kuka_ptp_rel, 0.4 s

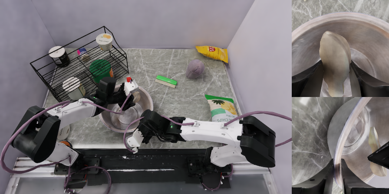R joints 66 81 44 -13 -2 -71, 168 12 101, 23 61 -76, 59 53 61, 15. L joints -30 86 43 7 27 20, 304 57 109, 39 -76 -52, -89 -45 -2, 44. Camera -123 8 861, 51 -2 -86, -1 -100 2

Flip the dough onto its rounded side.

R: GRIP(6.8)
L: PTP_REL {A1 -3.01, A2 0.87, A3 -10.73, A4 24.56, A5 -11.08, A6 -9.46}
L: GRIP(41.8)
